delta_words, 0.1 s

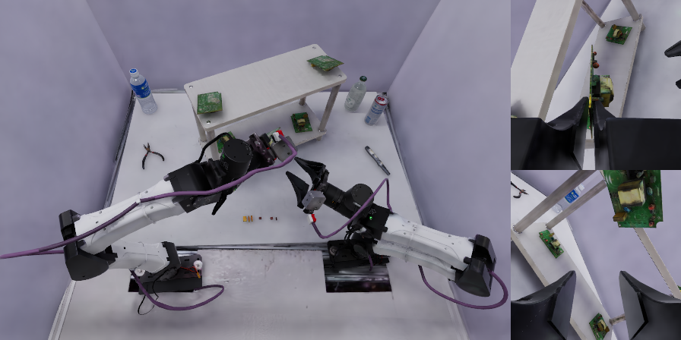R 117 679 405, -87 -17 47, 39 -82 42, 45. L 23 584 422, 54 27 79, 56 59 -58, 4. Camera 941, 1 86 51, 100 -1 0

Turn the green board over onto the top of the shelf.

R right 39 down 26 away 40 tipnear 20 cw 17 tipleft 12 open 1 L left 8 up 29 away 11 tipaway 11 ccw 15 tipleft 21 close 4
